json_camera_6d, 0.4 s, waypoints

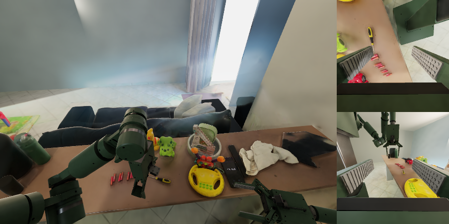R 234 298 504, -98 -11 16, 20 -59 78, 85. L -81 288 574, 1 79 61, -29 58 -76, 85. Base. Head 0 37. Camera 720, 0 -79 -61
{"right": {"position": [0.234, 0.298, 0.504], "rotation": [-0.006, -0.796, -0.605, 0.196, -0.595, 0.780], "gripper": 0.085}, "left": {"position": [-0.081, 0.288, 0.574], "rotation": [0.957, 0.173, -0.235, -0.292, 0.582, -0.759], "gripper": 0.085}, "base": [0.000, 0.000, 0.000], "head": [0.000, 0.653]}

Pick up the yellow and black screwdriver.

{"right": {"position": [0.234, 0.298, 0.504], "rotation": [-0.006, -0.795, -0.606, 0.196, -0.595, 0.779], "gripper": 0.085}, "left": {"position": [-0.081, 0.288, 0.574], "rotation": [0.957, 0.172, -0.234, -0.290, 0.582, -0.759], "gripper": 0.085}, "base": [0.019, -0.007, 0.001], "head": [0.000, 0.653]}
